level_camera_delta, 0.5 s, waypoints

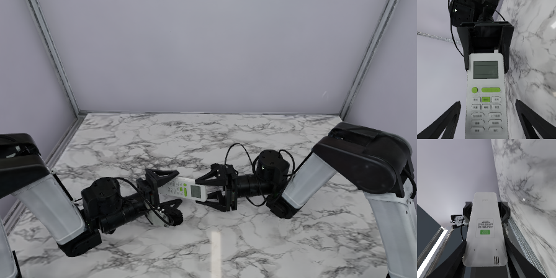R -16 517 403, -99 0 -13, 4 96 -28, 54. L -82 526 417, 80 13 58, 5 96 -27, 85. Camera 638, 1 65 76, 100 -1 0

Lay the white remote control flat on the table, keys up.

R500500500500500500459 L502498498501499499501
